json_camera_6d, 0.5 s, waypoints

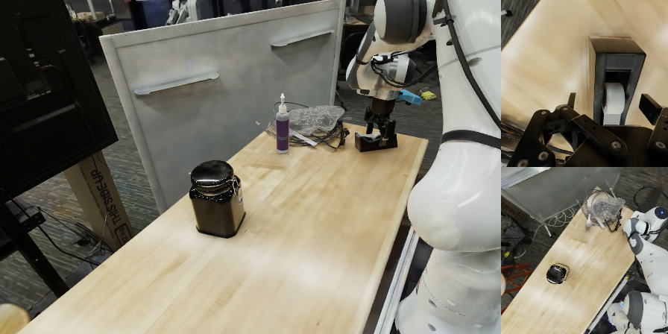R 459 -101 1070, 6 82 57, 19 56 -81, 83. Camera 599, -6 -81 -58
{"arm": {"position": [0.459, -0.101, 1.070], "rotation": [0.981, -0.156, 0.118, 0.186, 0.557, -0.810], "gripper": 0.083}}

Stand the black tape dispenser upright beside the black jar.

{"arm": {"position": [0.459, -0.100, 1.071], "rotation": [0.981, -0.158, 0.116, 0.186, 0.561, -0.806], "gripper": 0.082}}
